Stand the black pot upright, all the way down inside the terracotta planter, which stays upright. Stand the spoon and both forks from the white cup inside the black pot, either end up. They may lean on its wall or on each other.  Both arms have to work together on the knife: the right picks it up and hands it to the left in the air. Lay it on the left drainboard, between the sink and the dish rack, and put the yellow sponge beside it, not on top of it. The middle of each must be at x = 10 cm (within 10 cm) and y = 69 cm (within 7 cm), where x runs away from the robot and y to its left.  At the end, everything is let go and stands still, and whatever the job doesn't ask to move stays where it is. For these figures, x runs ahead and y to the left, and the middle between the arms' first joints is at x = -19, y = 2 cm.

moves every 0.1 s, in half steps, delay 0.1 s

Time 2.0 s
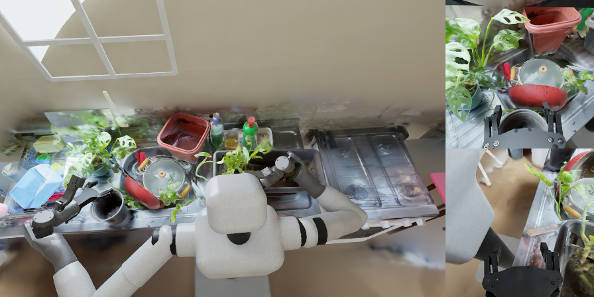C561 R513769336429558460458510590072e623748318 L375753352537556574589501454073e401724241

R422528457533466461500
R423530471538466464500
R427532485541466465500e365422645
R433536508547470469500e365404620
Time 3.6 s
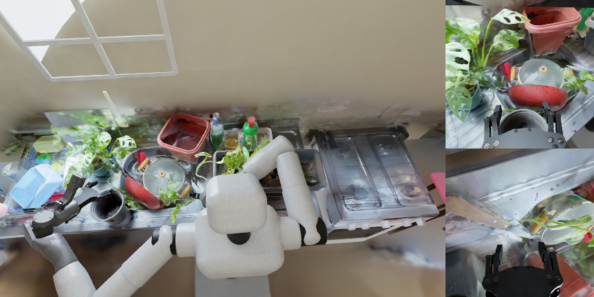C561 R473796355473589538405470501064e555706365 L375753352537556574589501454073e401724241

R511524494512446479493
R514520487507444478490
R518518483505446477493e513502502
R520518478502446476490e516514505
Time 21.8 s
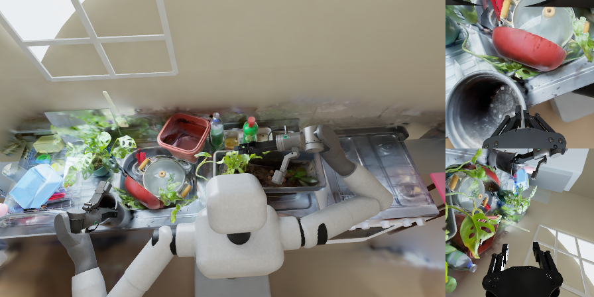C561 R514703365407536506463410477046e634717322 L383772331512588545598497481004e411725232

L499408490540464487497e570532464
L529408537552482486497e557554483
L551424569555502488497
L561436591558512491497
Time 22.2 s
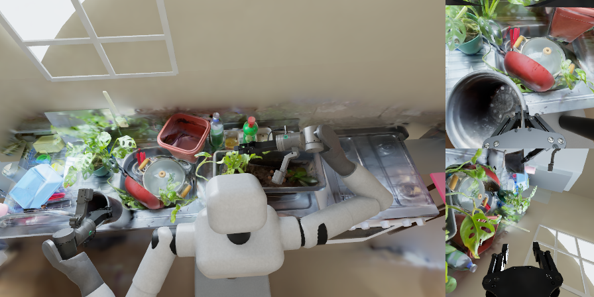C561 R514703365407536506463410477046e634717322 L386755332511570570599487498004e423734227

L569446603559520493497
L572450606557522493497e507570538
L572452606557524493497e501558542
L573458602554524492497
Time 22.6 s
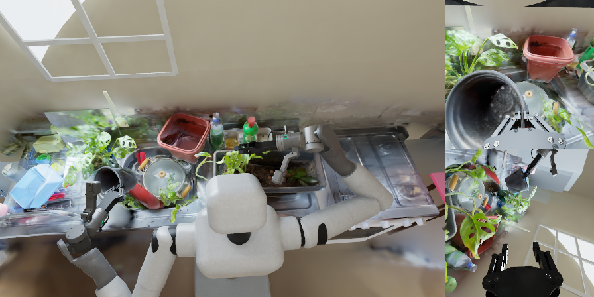C561 R514703365407536506463410477046e634717322 L400744352525536590597486478004e425751235

L573454604554524490497
L573454604552524493497
L576456605541522497497
L578460605528522497497
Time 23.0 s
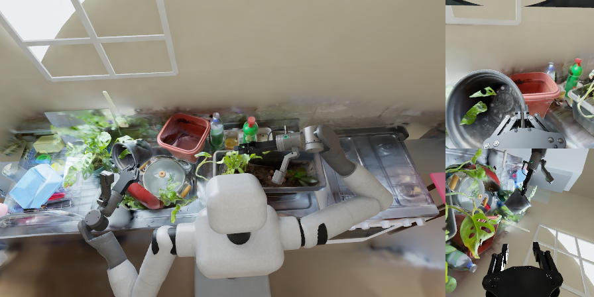C561 R514703365407536506463410477046e634717322 L415735373542501591591493458004e422762248

L583460601511520502497
L582466599496518508497
L583470590476516517497
L581476582458514520497
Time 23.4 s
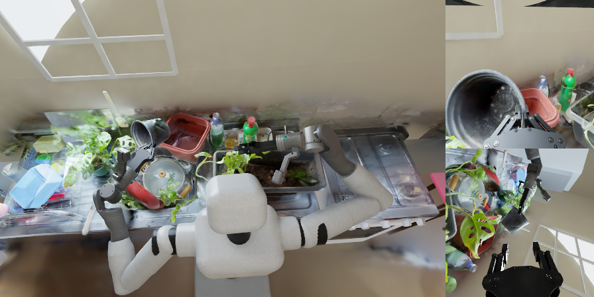C561 R514703365407536506463410477046e634717322 L431730394554501584584496446004e409762267

L573480566454510526497
L562486557453508529497
L546490543462508524497e426338588
L529490535472506522497e457366572
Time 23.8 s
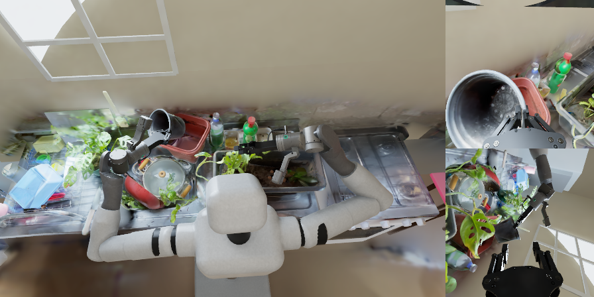C561 R514703365407536506463410477046e634717322 L447729406558537573580488442004e391743291

L517506530474504524497
L531500528477508520497
L541496526483512518497e509444583
L534504524484512520497
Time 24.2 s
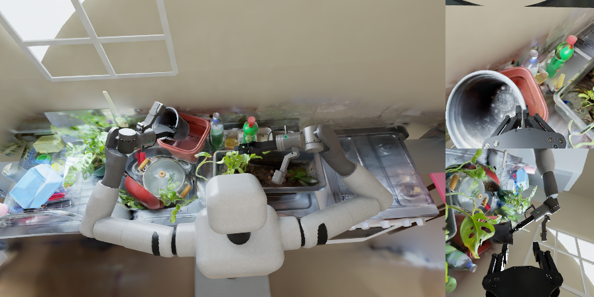C561 R514703365407536506463410477046e634717322 L452732411555559560579488440004e388728308

L530528519483518531497
L536542518483524537497
L535568511484528539497
L533586510484530541497
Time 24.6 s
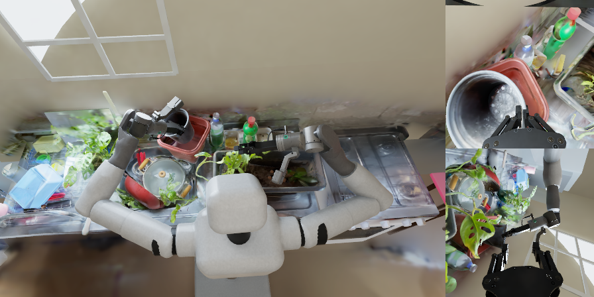C561 R514703365407536506463410477046e634717322 L459741414547577543571496430004e391712320

L527598506486522532497
L520596504489514525497
L509594501491506516497e519500525
L508592499491504511497e515508520
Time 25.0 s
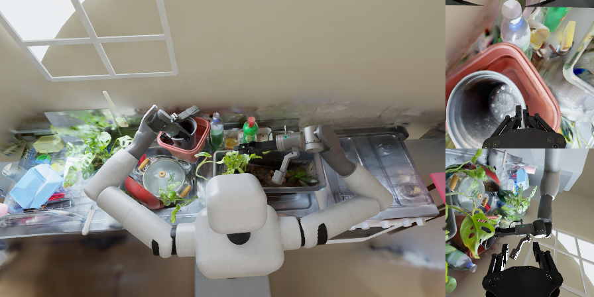C561 R514703365407536506463410477046e634717322 L463760415534589530561503421004e397708330

L499552503496502508497
L503516501
L503498503
L503496503
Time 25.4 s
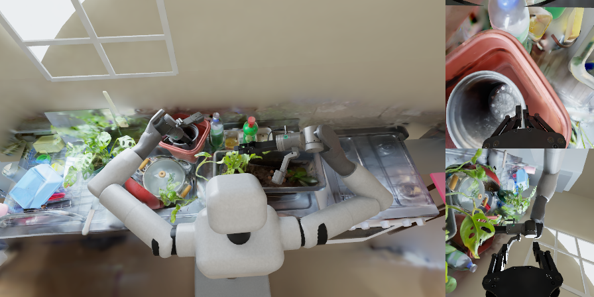C561 R514703365407536506463410477046e634717322 L463769414531592526560502420004e399709333

L503496503
L503496503
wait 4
L500510500
L498518501
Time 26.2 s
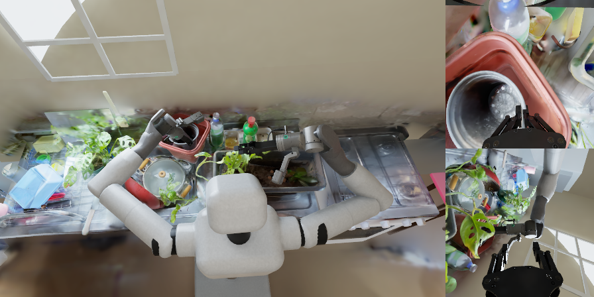C561 R514703365407536506463410477046e634717322 L464769415531591527560503420004e399709333

L497538499500498500497
L497550499
L500554494e497508497
L500550494e499502498
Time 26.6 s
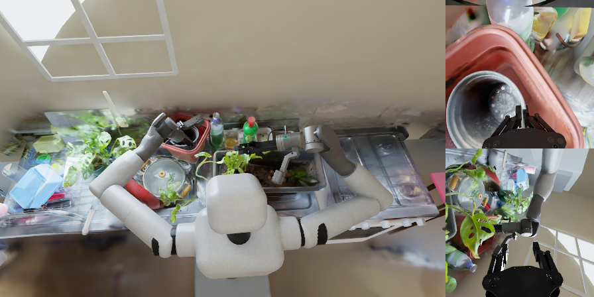C561 R514703365407536506463410477046e634717322 L464776415531591528561504421004e399712333

L495538497
L497530497
L499518496
L499510496
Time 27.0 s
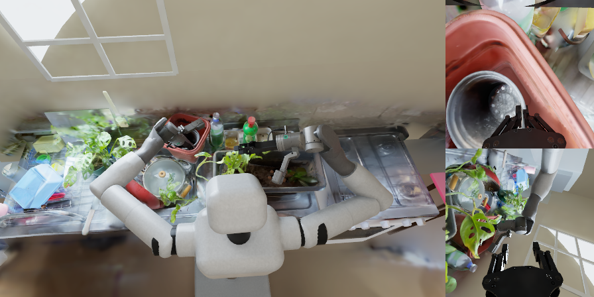C561 R514703365407536506463410477046e634717322 L463782415531591528561504420004e399712333

L499504498
L501504497
L501504497
L501504497
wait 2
L499502498500500500517
L499502498500500500517
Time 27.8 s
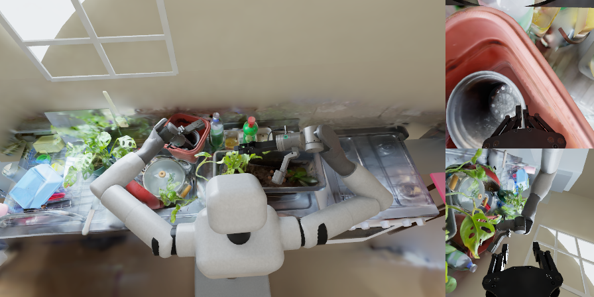C561 R514703365407536506463410477046e634717322 L463783415531591527561503421005e399713333

L500500500500500500514
hold
hold
hold
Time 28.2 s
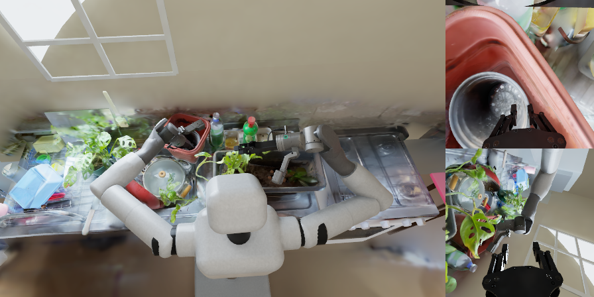C561 R514703365407536506463410477046e634717322 L464783415531591527561503420019e399712333

hold
L498474501
L498450501
L487410504502498499500
L475384506502494499500
L434392516503484497500
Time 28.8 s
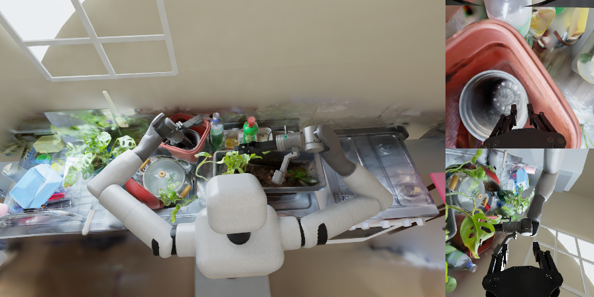C561 R514703365407536506463410477046e634717322 L462772414531592526561502421019e398708331

L403416520503476495500
L380436520499470496500
L381442517499470496500
L376458519500464494500
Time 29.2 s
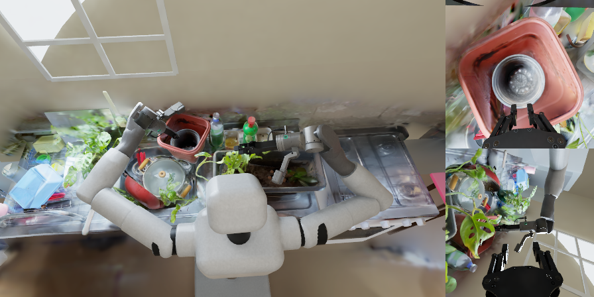C561 R514703365407536506463410477046e634717322 L446757417529591530572500430019e395702326

L371472518500462494500
L371498518497458492500
L371516518497456492500
L377548510495454497508
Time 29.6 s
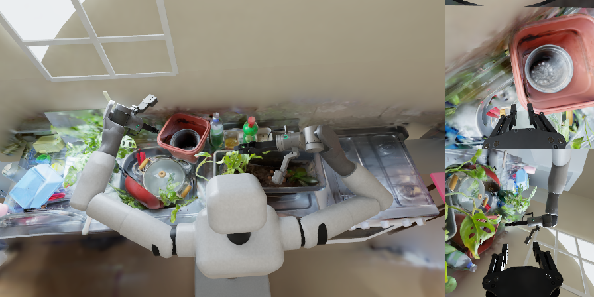C561 R514703365407536506463410477046e634717322 L418752421524590537589495455019e392701320

L387568504494454500508
L406594492489456504518
L420608483485458507514
L439620476483462512525
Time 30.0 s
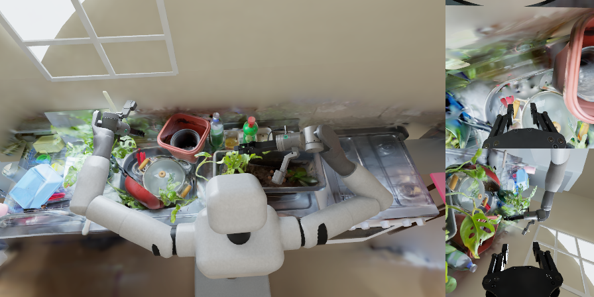C561 R514703365407536506463410477046e634717322 L399764422513591539598493482031e390704318

L455624473483464512518
L481578481487482506512
L496528493494496502500
hold
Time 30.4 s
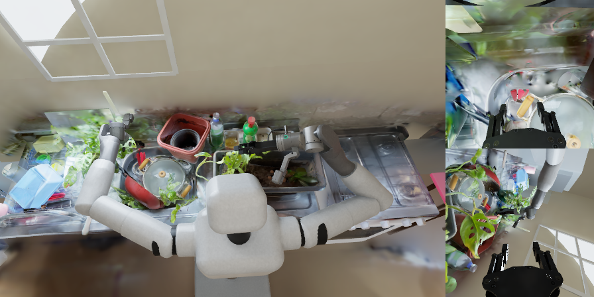C561 R514703365407536506463410477046e634717322 L389785417498595531600500505056e391710320

hold
hold
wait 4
L510540516500512500494
L520578529501522502494
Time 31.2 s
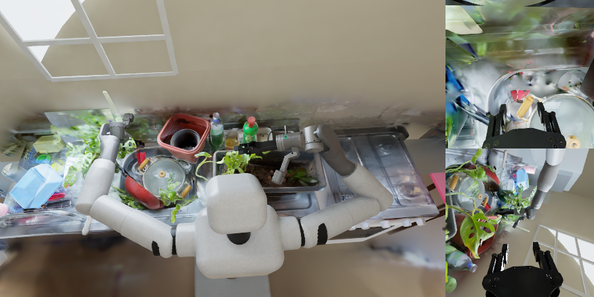C561 R514703365407536506463410477046e634717322 L389786419499595531600500504055e392711322

L518598521499524503488
L505592515499524503488
L496578512496514501489
L497568510496504501494
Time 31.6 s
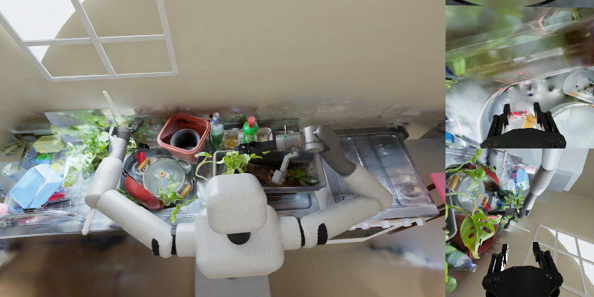C561 R514703365407536506463410477046e634717322 L392802424503595532599501488041e396715328

L497548510
L497534503
L496512493
L495500480
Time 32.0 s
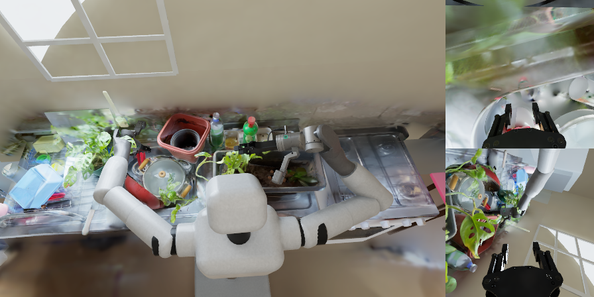C561 R514703365407536506463410477046e634717322 L392811426503595531599501487038e399718332

L495490472
L495484474
L498486482
L500488487
